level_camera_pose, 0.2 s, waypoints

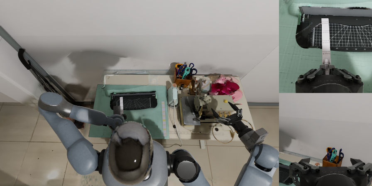R 422 789 316, -33 28 90, 94 -2 35, 103. L -162 1128 372, -3 90 44, 100 0 5, 9. Camera 1157, -2 89 45, 100 2 0
R606697329467528590594498535103 L459782343497590544600500505009

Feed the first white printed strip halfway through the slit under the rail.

L460782344498590544600500505000
